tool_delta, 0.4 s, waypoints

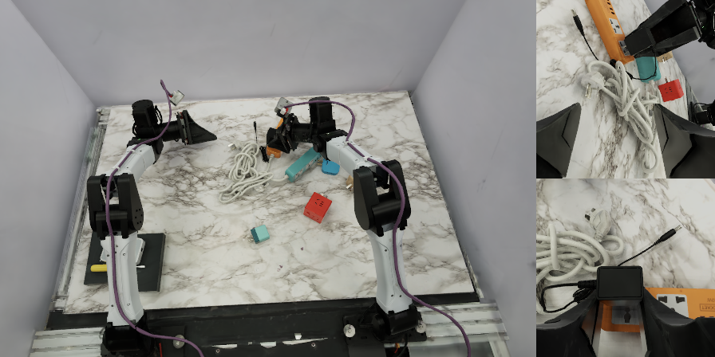R 4 824 564, -88 36 31, 34 2 94, 35. L -191 799 561, 95 11 30, 27 -80 -54, 75. Camera 889, -1 89 45, 100 1 0

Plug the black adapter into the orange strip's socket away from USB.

R503506493495498500465 L500501500500500501501
